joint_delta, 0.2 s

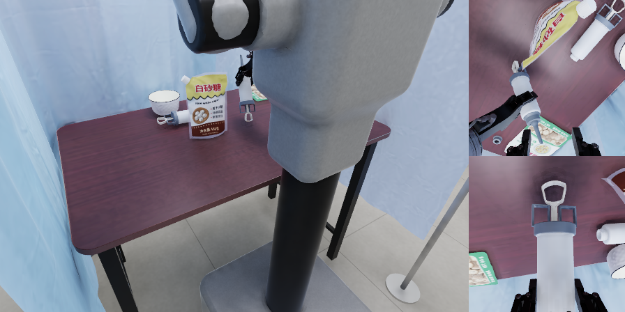R joints 99 43 -114 -121 -35 2 62, 426 -93 140, 53 11 -84, 3 99 15, 43. L joints -135 0 133 -70 65 -67 33, 436 -11 294, 5 -9 -99, 83 56 -1, 50. Camera -365 418 483, 71 -42 -57, -51 -86 1

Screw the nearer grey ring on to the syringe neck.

R506508514537598474495487 L500500500500500499501500
